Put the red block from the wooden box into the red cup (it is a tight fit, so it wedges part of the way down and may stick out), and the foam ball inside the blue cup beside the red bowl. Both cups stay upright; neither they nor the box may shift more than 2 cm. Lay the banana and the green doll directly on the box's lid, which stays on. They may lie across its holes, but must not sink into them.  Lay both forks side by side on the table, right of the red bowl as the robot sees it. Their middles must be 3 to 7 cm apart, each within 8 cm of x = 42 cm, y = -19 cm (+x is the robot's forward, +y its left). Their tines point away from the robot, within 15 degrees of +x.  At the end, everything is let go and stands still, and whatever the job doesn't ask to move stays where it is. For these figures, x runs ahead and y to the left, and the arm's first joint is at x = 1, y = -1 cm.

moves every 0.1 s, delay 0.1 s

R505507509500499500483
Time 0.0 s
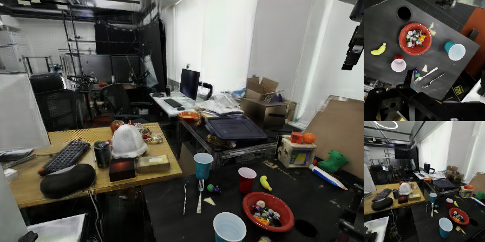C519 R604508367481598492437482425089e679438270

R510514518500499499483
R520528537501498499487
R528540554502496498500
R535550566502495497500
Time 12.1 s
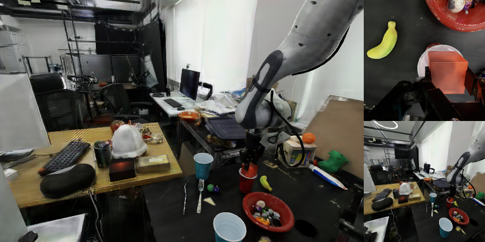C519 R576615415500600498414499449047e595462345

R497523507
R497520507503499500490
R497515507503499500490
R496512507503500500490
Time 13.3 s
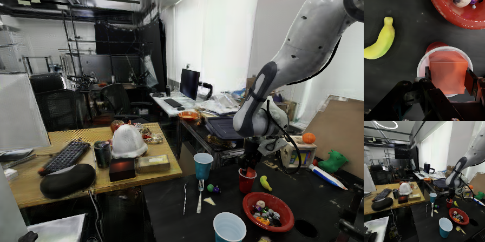C519 R575622416500600500414500448047e594467348

hold
hold
hold
R501500499500500500524
R501500499500500500524
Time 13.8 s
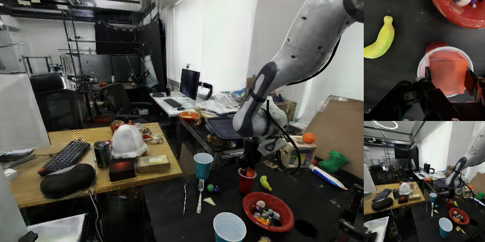C519 R575622416500600500414500448047e594467348

R501500499500500500523
R501499499500500500514
R502485500500500500505
R503471501
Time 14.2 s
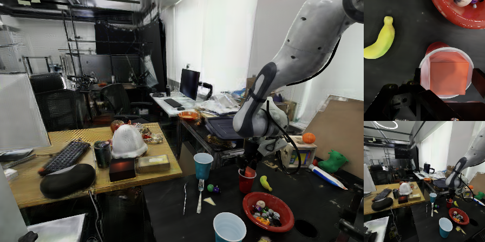C519 R575622416500600500414500448071e594467348

R524458513500499500500
R546447522499497499500
R571450529498494498500
R585456532496493499500
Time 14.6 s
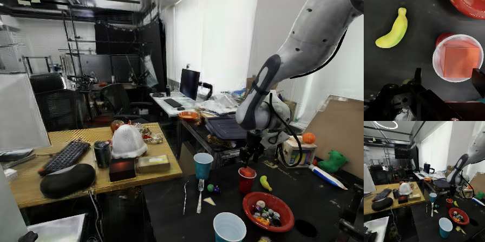C519 R581614423499600503415501447070e598463349

R591463533496491499506
R591469533496490499506
R587471533496489499500
R583472534496489499500
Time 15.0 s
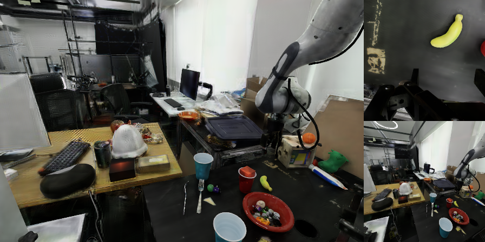C519 R605606435500600503418502442076e609458354

R580472537496489499500
R580473539496488499500
R580473540497488499500
R581474542497488499500
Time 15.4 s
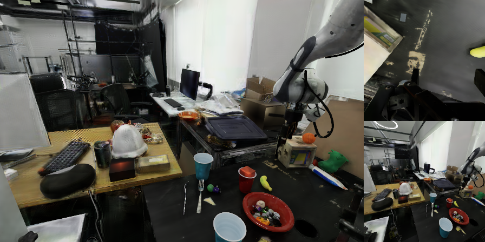C519 R634599449499600503425501433076e624457360

R582476543497489499500
R583479544496490498500
R581485544496491498500
R579491545496491497500
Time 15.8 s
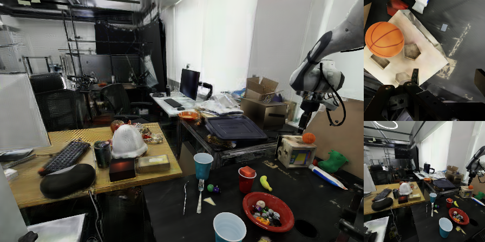C519 R656591460498600503431501427076e635458365

R558505535496493497500
R538518525496494497500
R515520514496496498500
R502515507496497498500
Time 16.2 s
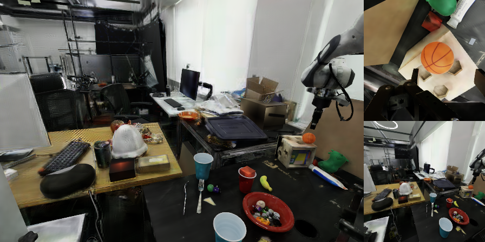C519 R678589470498600503436502423076e645466371

R497506503496498498500
R497499501497498498500
R499495499497499498500
R500496498497500499500
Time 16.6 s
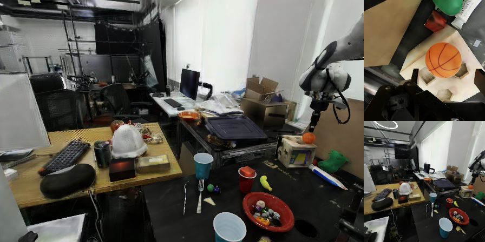C519 R679594473499600502438501422076e646470373

R500498497
R501499497
R502500497
R502501498
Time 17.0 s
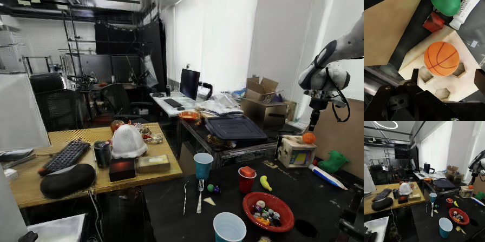C519 R678593473499600500438500421076e646470373

R502501499
R501501499
R501501499
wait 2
R501508499
R501516499
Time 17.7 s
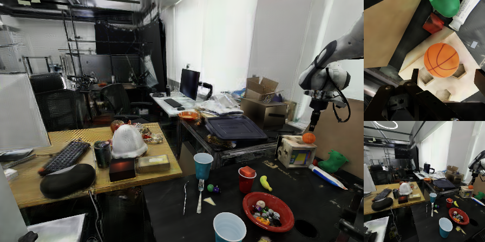C519 R679593472500600500437499422076e646471374

R501525500
R500530502
R500528505
R498524509503499500500
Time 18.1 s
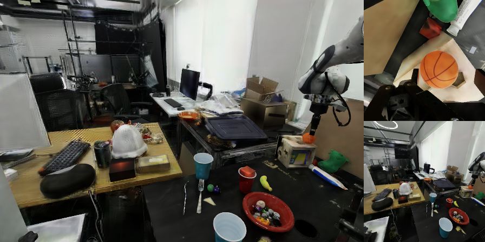C519 R680599470500600497437498422076e646473375

R497516510504500501500
R497510511504500501500
R497505511504500502500
R496502511504500502500
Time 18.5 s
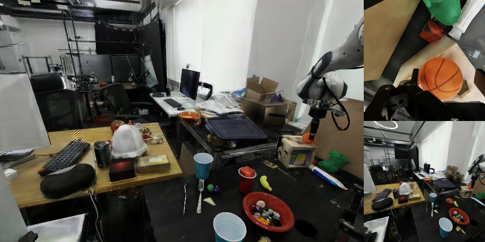C519 R680604469502600496438498422076e645477376

R496501510504500502500
R496501510504500502500
R496502509504500502460
R496502507503500502460
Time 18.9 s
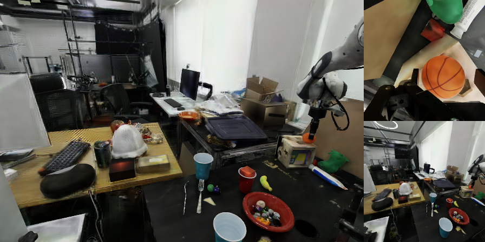C519 R680604471501600498438499422074e646477376

R497502505502500501464
R498501503501500501473
R499501502501500501482
R499501501500500501487
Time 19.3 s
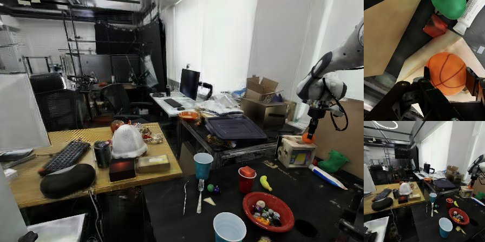C519 R679605472500600500437500422049e646477376

R500501500500499500487
R500501499500499500487
hold
hold
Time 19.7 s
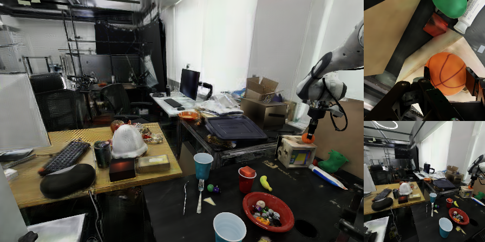C519 R679605472500600500438500422049e646477377

R500487499
R500475499
R490455489
R480438478499499500490
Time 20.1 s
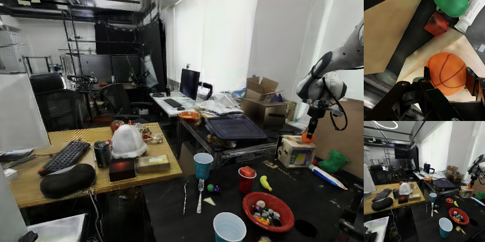C519 R679603473500600501438501422049e646476376

R460444455
R444456434496498499490
R434474418496497498490
R432488412497498497490
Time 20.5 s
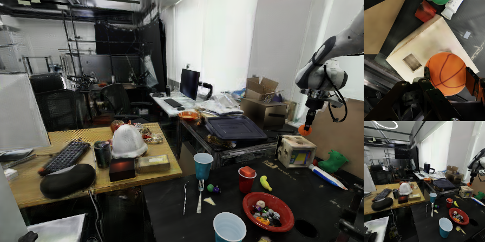C519 R667591469497600502440500420049e642464370

R434495410497498497490
R437497410498498497490
R439496413498498497490
R439494415499498498490
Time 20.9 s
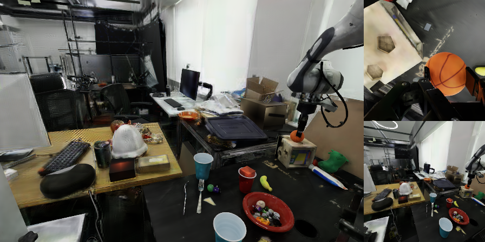C519 R645592449498600500443499418049e632452359

R438494417500498498490
R437494419500497499490
R437494420500497499490
R438495421500497499490
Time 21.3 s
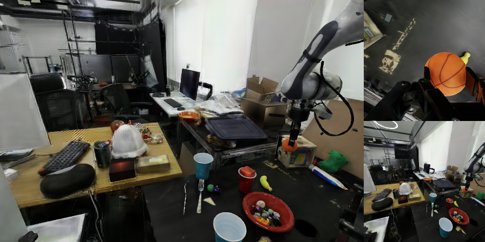C519 R624594429499600500446499416049e626445349

R439495423500497499490
R440496424
R440497425500497499490
R440497426
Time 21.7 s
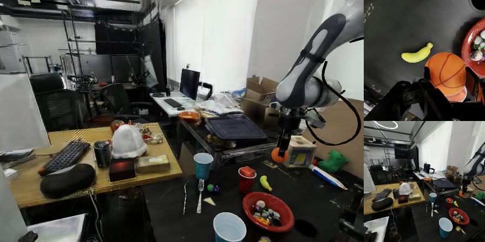C519 R602595409499600499450499414049e620441340

R441498427501497499490
R441498428501497499490
R442499429
R442499431500498499490
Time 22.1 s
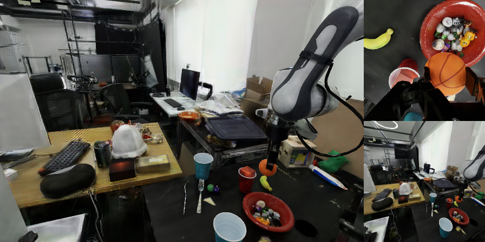C519 R581596389499600500454499411049e614439332

R442499432500498499490
R442500434501498499490
R442502436501498499490
R440504438501498499490
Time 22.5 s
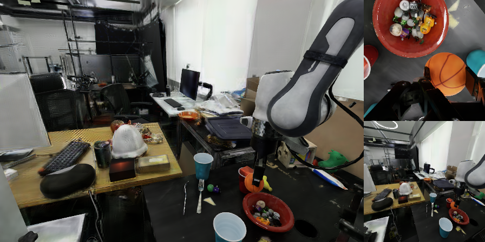C519 R560597369499600499457499410049e607440324

R442511442
R444516446501499498490
R462524462501499497490
R477530478501500496490
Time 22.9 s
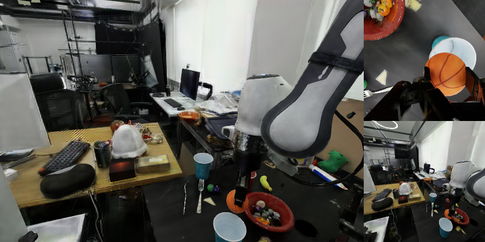C519 R541598351497600499460498409049e600442317

R493526493501501496490
R500520502501501497490
R502511504
R503506503
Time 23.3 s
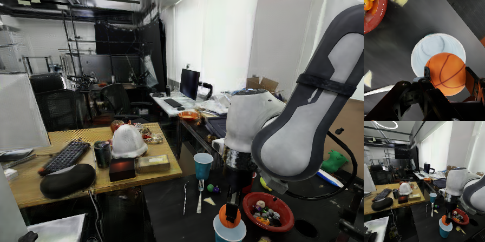C519 R536605346499600499460499408049e593447316

R503502502
R504500501
R504500501
R504500501
R504500501
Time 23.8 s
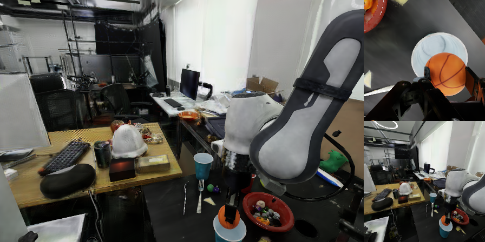C519 R536606347500600499460499408049e592448316

R504500501
R504500500
R504500499
R503500499
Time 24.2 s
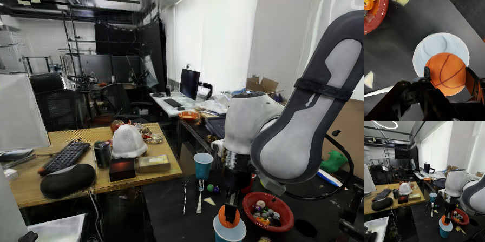C519 R536606347500600500459500409049e593448316

R502499499
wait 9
R501503500
R502508500
R502516500
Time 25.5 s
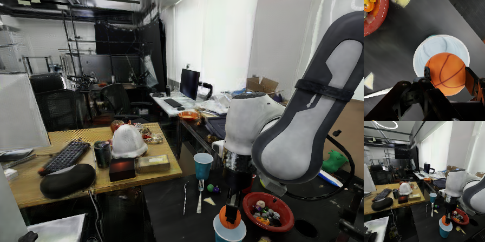C519 R537607347501600500459500409048e592448317

R501525500
R499533501
R497539501
R495540502
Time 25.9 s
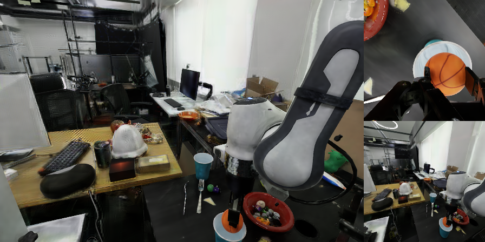C519 R539611346502600500459500409048e591451317

R492539503
R491534504
R491530504
R491524504
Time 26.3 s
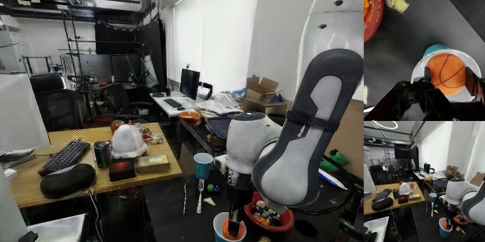C519 R539618346502600500459501409048e586456320

R491519503
R492515503
R492511502
R493509502
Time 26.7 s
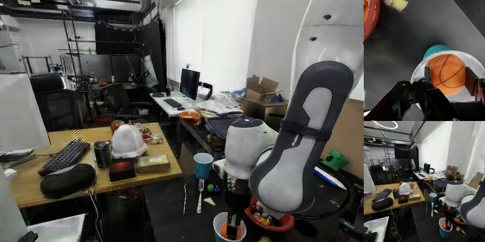C519 R539622346502600500459501409048e584459321

R493509502
R494509502500500502514
R495509502500500502507
R497507502500500501506
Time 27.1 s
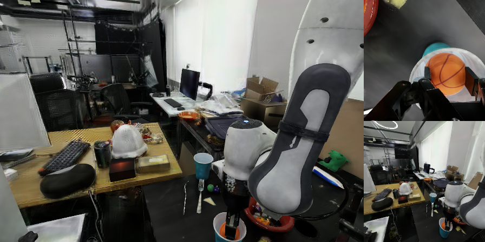C519 R538623347501600500459500409052e583460321

R499504501
hold
hold
R500498499
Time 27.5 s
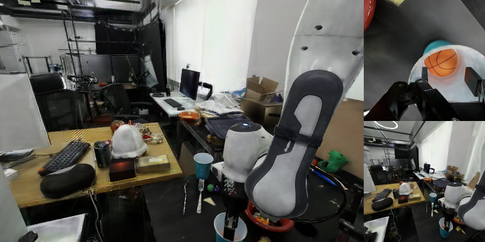C519 R537625347500600500459500409054e582462322

R500498499
R501498499
R501498500
R501498500
R501498499
R501498499
R501498499
R501498499
R501487499
R501477499
R502455499
R504437499
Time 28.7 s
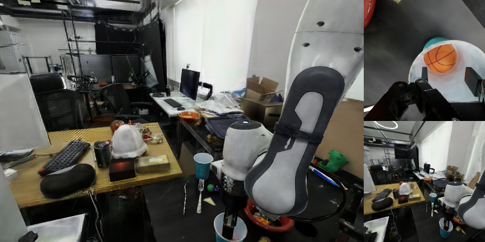C519 R536624347499600500459500409054e583461322

R507426512
R509421524
R511451546500500499500
R512484563501500500500
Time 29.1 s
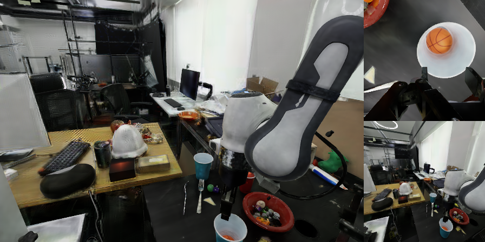C519 R534604352497600500459499409054e592449319

R513520574501499500500
R510543579501499500500
R502555580502499501500
R494561579502499503500
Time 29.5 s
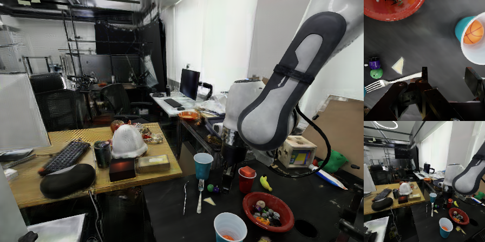C519 R539603372496600502459500409054e596450327

R489563577502500504500
R487563577501500504500
R487560576501500504500
R487558574501499504500
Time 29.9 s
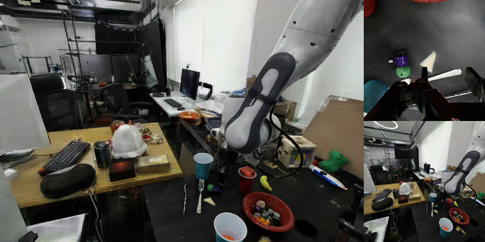C519 R540618395493600504458500409054e592464342

R488549561501499504500
R489541547
R490528528
R491518514
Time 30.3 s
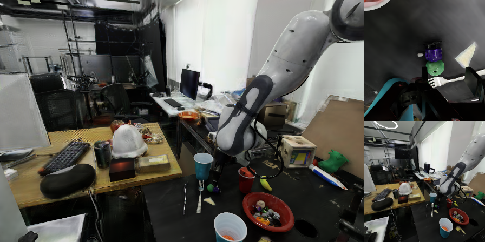C519 R539629412489599505458500409054e592477353

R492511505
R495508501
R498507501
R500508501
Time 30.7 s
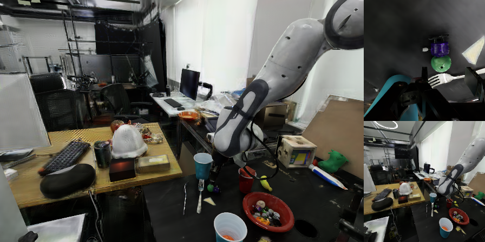C519 R537631414488599506458500409054e592481355

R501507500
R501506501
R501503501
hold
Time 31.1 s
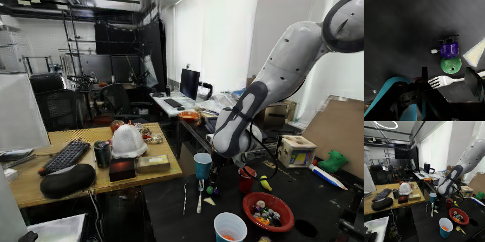C519 R537633415489599505459500409054e592483356

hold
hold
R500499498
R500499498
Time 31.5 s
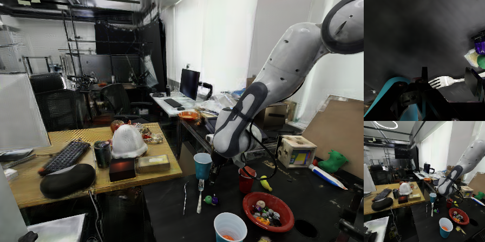C519 R537633415489599505460500409054e592483356

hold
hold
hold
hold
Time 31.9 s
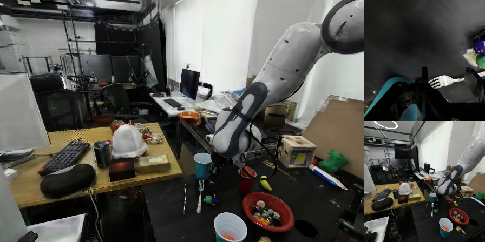C519 R537633415489599505459500409054e592483356

hold
R497495489500496498500
R493491478499493496500
R486487459498485492500
R481482444497479489500
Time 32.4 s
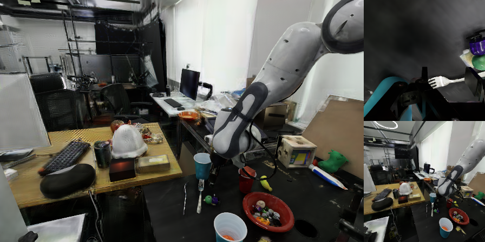C519 R535633412490599503463499407054e591483355

R485491452498481490500
R493502467500486492500
R503506486501493495500
R509506499502496496500
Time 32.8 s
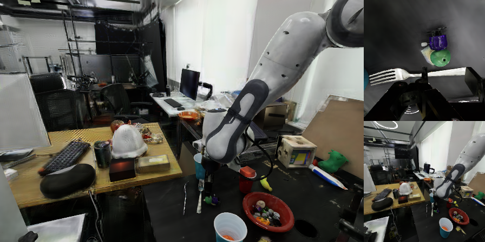C519 R528632397498600498479498402054e587480348

R509504505502498498500
R506502505
R504502503
R503501502
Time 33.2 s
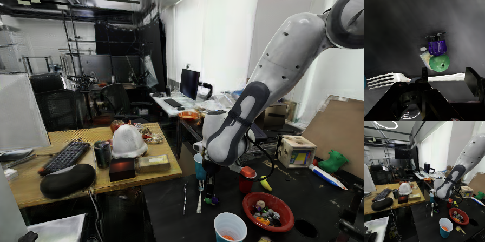C519 R530633397499600499481499402054e586481348

R502501502
R501501501
hold
hold
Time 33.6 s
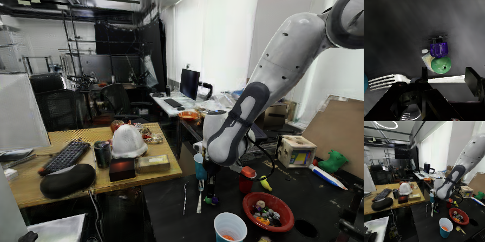C519 R530633398500600500481500402054e586481347

hold
hold
hold
hold
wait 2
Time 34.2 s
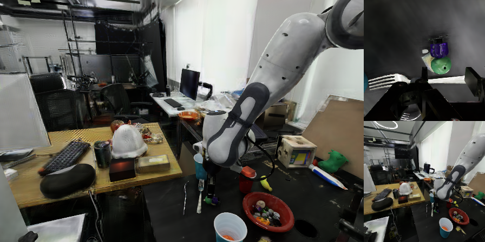C519 R530633398500600500482500402054e585481347

hold
hold
R500509500499495500500
R501517500499488500500
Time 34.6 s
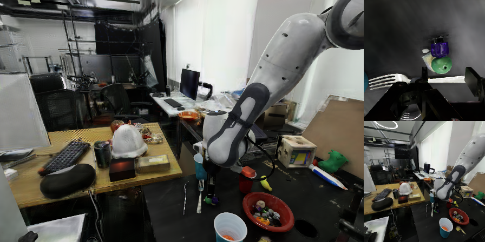C519 R530633398500600500483500401054e585481347

R501526501499486500500
R500532502500486500500
R497530503500490501500
R495526503499493501500
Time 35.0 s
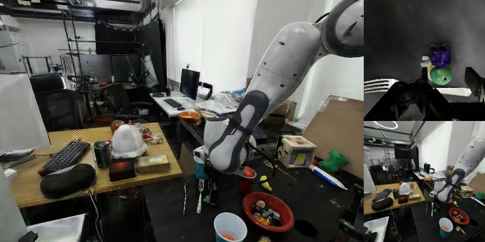C519 R533639397502600500495501400054e584485348

R493518504499496502500
R492511504499498502500
R492505504
R492502503
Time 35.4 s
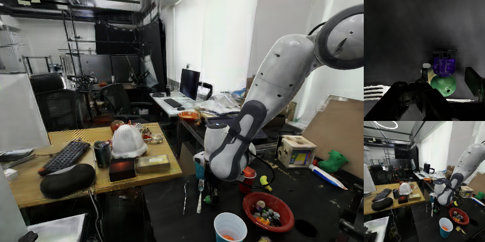C519 R533645397501600501499501400054e584490349

R493501502
R493501502
R495501502499499501461
R498502502499500500461
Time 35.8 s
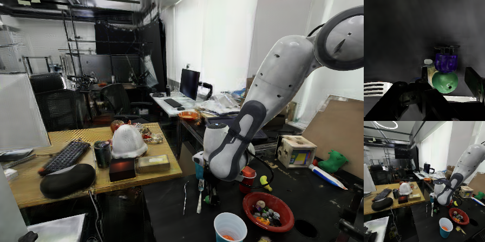C519 R531645398500600501500501400053e584490350

R500502500499500500464
R500501499499500499474
R500500498499500499482
R501501497500500499485
